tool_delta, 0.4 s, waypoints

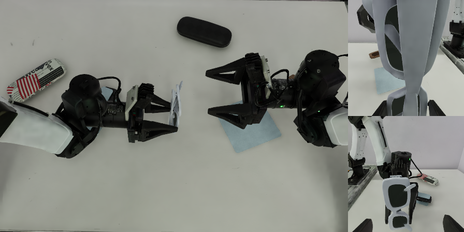R 79 513 307, -100 1 1, 1 0 100, 76. L -4 595 295, 100 8 -2, -2 -2 -100, 46. Camera 712, 0 89 45, 100 0 0

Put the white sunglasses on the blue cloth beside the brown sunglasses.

R496495503502500501499 L511497495502508500495
